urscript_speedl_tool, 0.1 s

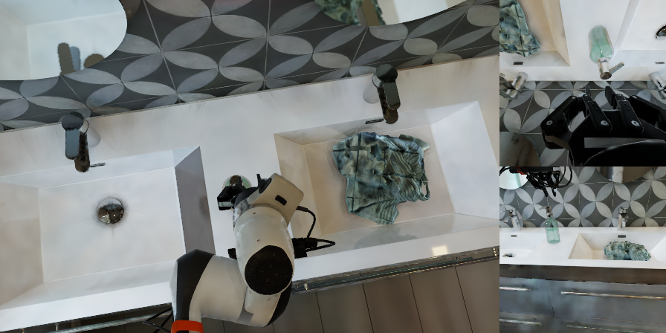R 1 1004 228, -8 82 56, -99 1 -15, 36. Camera 1375, 0 97 25, 100 0 0

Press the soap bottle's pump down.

speedl(in_tool([-0.004, 0.035, 0.002, 0.00, -0.05, -0.01]), a=5)
rq_move(152)
